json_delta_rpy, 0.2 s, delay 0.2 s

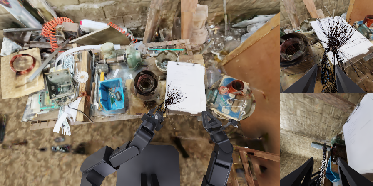R 449 -228 240, 89 46 3, 16 -23 -96, 44. L 457 5 223, 76 -47 -45, -53 -85 -2, 34. Camera 374 99 885, 25 1 -97, 4 -100 0

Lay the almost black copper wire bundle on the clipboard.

{"right": {"position": {"x": 3.5, "y": 11.2, "z": -6.6}, "rotation": {"roll": 3.8, "pitch": -0.1, "yaw": 1.0}, "grip": 0.45}, "left": {"position": {"x": 2.6, "y": -14.8, "z": 2.1}, "rotation": {"roll": 1.5, "pitch": -0.6, "yaw": -3.7}, "grip": 0.00}}
